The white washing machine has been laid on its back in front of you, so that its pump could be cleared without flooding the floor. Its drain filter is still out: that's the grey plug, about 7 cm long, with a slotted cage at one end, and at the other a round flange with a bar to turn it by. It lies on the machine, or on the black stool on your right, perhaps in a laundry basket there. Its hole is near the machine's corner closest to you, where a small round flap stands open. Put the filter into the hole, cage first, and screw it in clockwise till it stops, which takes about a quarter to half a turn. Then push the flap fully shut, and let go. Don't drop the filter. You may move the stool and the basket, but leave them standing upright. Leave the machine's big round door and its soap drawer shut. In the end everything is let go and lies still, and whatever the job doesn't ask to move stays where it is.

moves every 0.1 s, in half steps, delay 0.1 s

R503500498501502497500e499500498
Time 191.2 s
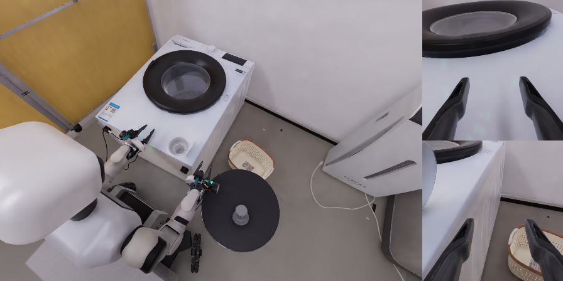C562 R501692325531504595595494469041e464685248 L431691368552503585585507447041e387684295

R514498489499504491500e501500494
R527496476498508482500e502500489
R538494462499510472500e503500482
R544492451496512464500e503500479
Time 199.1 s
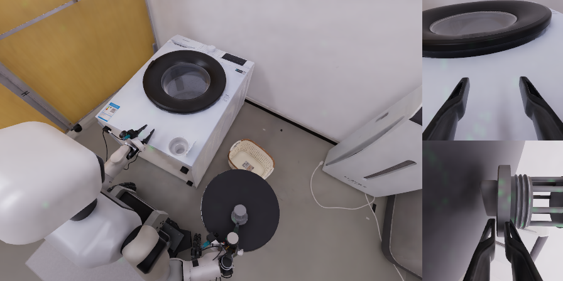C562 R531699264535538586496409542009e471679224 L431691368552503585585507447041e387684295

R416438480531516500492
R448468485517510501492
R485492495
hold
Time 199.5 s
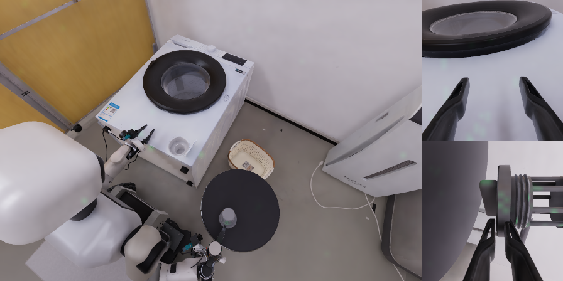C562 R517687261543522588499403525009e454680223 L431691368552503585585507447041e387684295

hold
hold
R501498502e500500500
R504494510507502500492e502502503
R507486519517502501492e505504508
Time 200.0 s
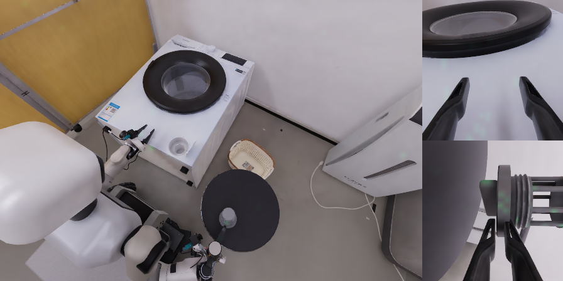C562 R517687261543522587499403525009e454680223 L431691368552503585585507447041e387684295

R512480530525504503492e509508514
R516474537533506503492e512510519
R519468545538508507492e514510522
R521464548542508511492e516512525
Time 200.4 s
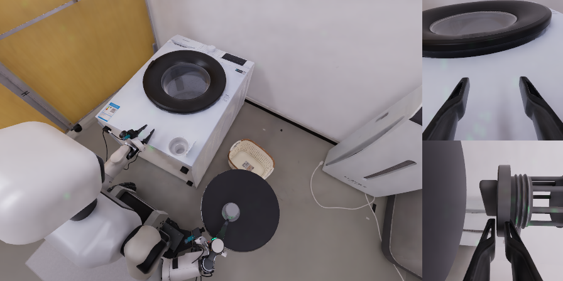C562 R520682268547504588502400504009e456681226 L431691368552503585585507447041e387684295

R523460552547508515492e518512529
R524460553551508520492e520512532
R522462557552504526492e521510537
R521464563551502532492e523510540
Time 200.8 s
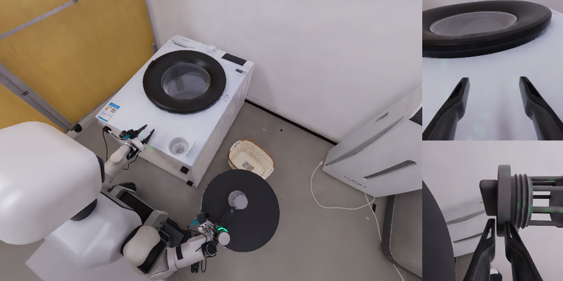C562 R525674278554480582515406468009e459684233 L431691368552503585585507447041e387684295

R520468568548500538492e524508542
R516474573545494545492e525506543
R508478580542488547492e526502545
R499480588537482550492e526500545
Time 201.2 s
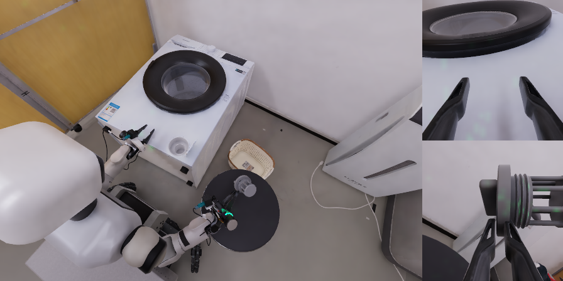C562 R528669290561471574537428441009e463685240 L431691368552503585585507447041e387684295

R488482597529476553492e524498546
R474484604522470553492e524494546
R459484607516464551492e523492547
R444482606508458547492e522490545
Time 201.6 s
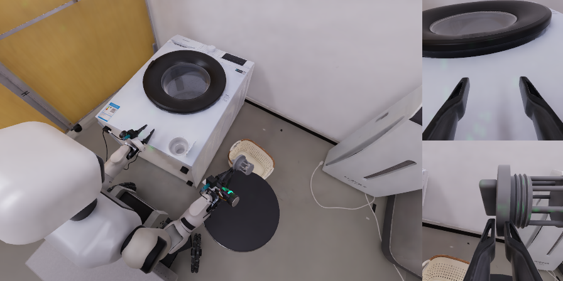C562 R526666310559479578569464437009e468685250 L431691368552503585585507447041e387684295

R430482603501454542492e522486545
R417480597496450538492e522484543
R406480588490448532492e521482541
R400482573486448526492e517482539
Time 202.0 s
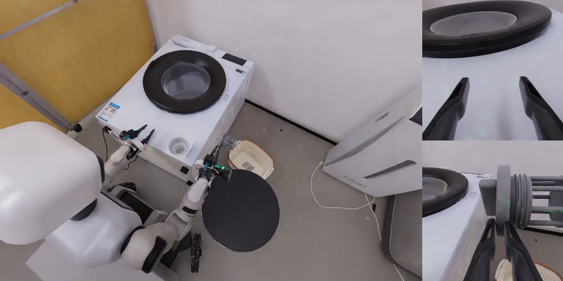C562 R512663331535495593593493464009e472682259 L431691368552503585585507447041e387684295

R398482560484448520492e515480535
R399484545482448513492e516480533
R404488532481452507492e514480529
R411492521481456503492e512480526
